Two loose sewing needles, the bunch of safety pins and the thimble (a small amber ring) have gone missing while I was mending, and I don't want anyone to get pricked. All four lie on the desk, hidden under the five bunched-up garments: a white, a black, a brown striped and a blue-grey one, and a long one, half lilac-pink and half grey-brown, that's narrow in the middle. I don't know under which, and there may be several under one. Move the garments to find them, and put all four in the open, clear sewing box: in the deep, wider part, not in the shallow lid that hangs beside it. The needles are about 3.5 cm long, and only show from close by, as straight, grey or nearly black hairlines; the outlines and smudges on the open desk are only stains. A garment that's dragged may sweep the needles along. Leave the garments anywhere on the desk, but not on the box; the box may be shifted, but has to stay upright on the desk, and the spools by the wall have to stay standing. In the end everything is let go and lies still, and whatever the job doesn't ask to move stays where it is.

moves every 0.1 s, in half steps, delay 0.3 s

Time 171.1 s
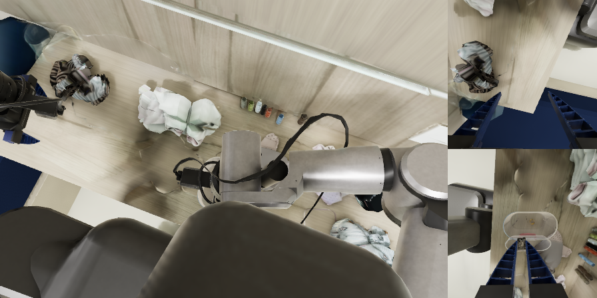C575 R501692273487599502516500599016e570601264 L383683315500600500492499400101e385570265

R483500506e482484508
R490502507502496499490
R487502504
R486500502
R487500504
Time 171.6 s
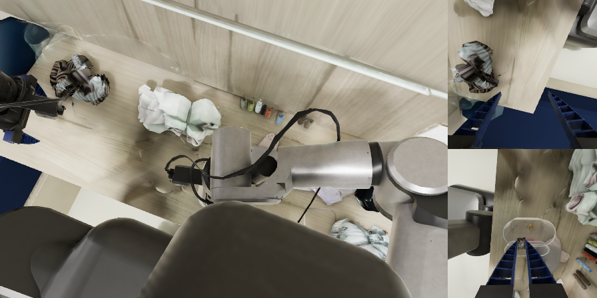C575 R497692274486599502514500599016e566600265 L383683315500600500492499400101e385570265

R492500502
hold
hold
hold
R498530501
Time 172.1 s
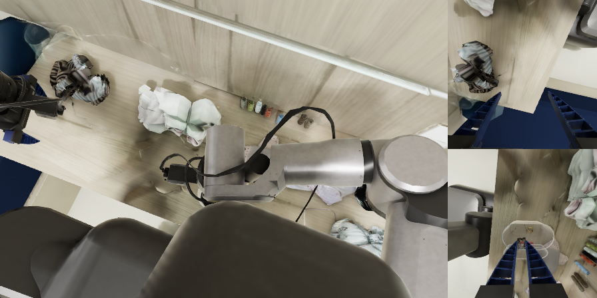C575 R494693275486599502513500599016e564601266 L383683315500600500492499400101e385570265

R496560499
R501574496
R500564494
R501552496
R501540496
R501534497e499532490
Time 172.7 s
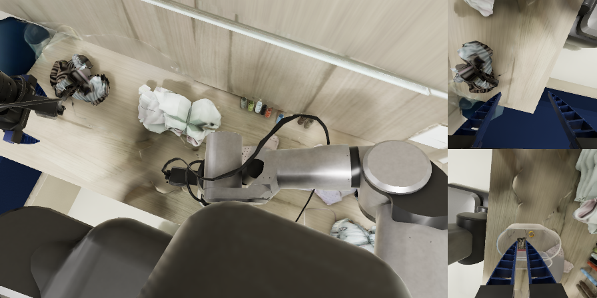C575 R494703276486599502513499599016e562606265 L383683315500600500492499400101e385570265

R499528498e499530490
R499524496
R499518498
R501516497
R499514496
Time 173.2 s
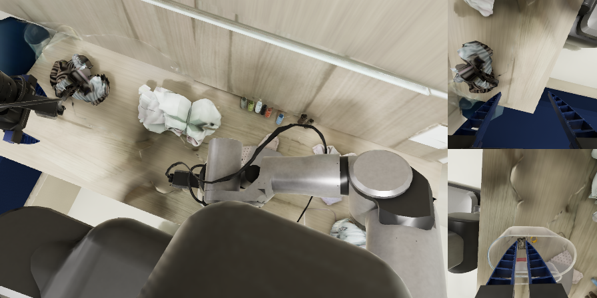C575 R494711275486599502513500599016e560612263 L383683315500600500492499400101e385570265

R499516498
R499516498
R501512497
R499506498500498500514
R499504498500498500509
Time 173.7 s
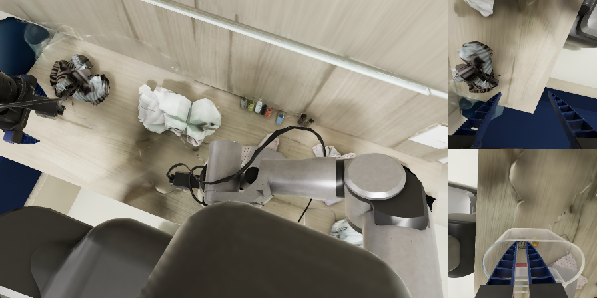C575 R494715275486599502513500599016e560614262 L383683315500600500492499400101e385570265

R499502498500500500507
hold
hold
hold
hold
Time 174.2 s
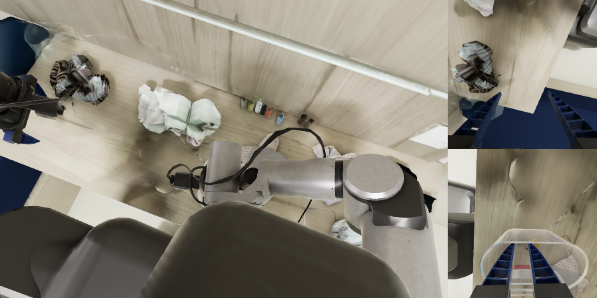C575 R494716275486599502513500599025e559615262 L383683315500600500492499400101e385570265

hold
hold
hold
R500470500
R500440500
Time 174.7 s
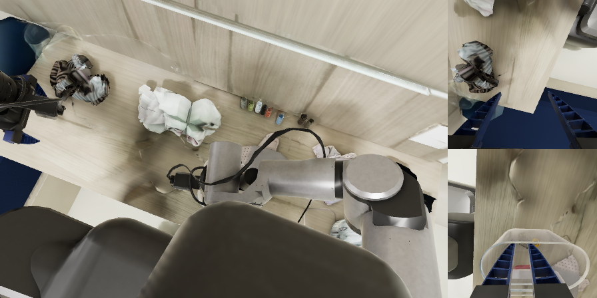C575 R494716275486599502513500599025e560614263 L383683315500600500492499400101e385570265

R500412506
R500404506
R499424509503498501507
R499446509503498501507
R501462504500500500522
R501468504500500500519
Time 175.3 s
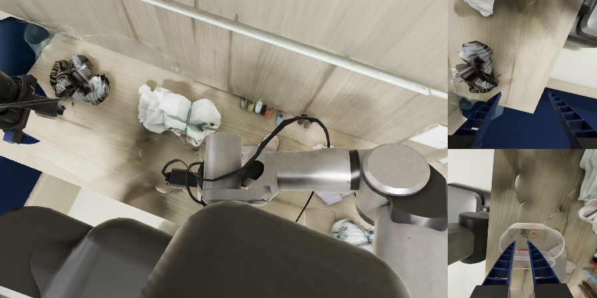C575 R494700274486599501513500599026e562607265 L383683315500600500492499400101e385570265

R502470506502500499529
R502470506502500499520
R501470504500500500528
R501470504500502500519e502462506
R501470504502500499529e500458506
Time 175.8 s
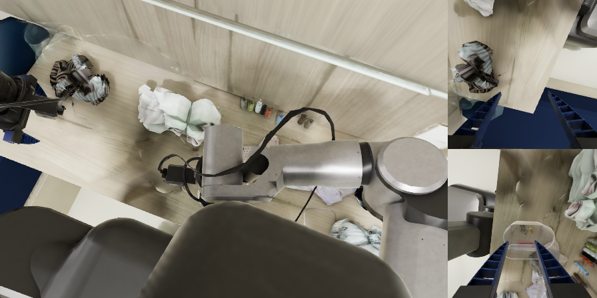C575 R494691275486599502512500599065e564600266 L383683315500600500492499400101e385570265

R504470507502498499520
R503482503500500500511
R502492506
R503496501
R503496501
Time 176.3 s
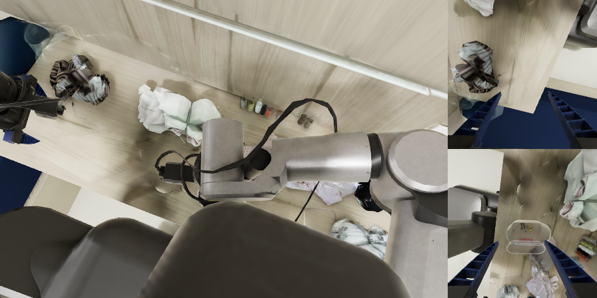C575 R494685275486599501512501599100e564595267 L383683315500600500492499400101e385570265

R501498502
R501498504
hold
hold
hold
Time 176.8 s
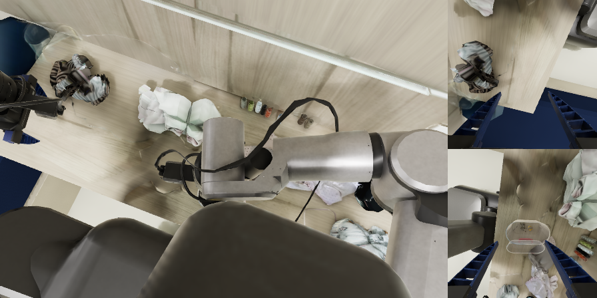C575 R494684275486599501512500599100e564595267 L383683315500600500492499400101e385570265

hold
hold
hold
hold
hold
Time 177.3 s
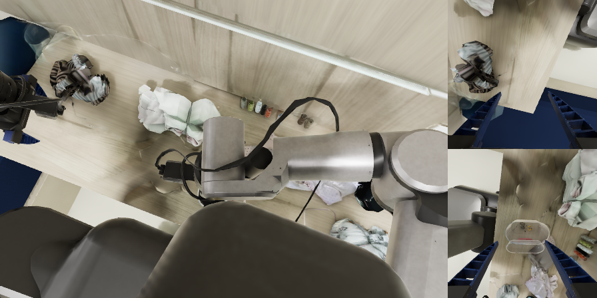C575 R494684275486599501512500599100e564594267 L383683315500600500492499400101e385570265

hold
hold
hold
hold
hold
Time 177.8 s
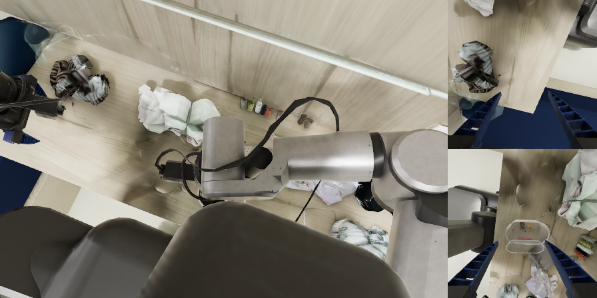C575 R494684275486599501512500599100e564594267 L383683315500600500492499400101e385570265

done
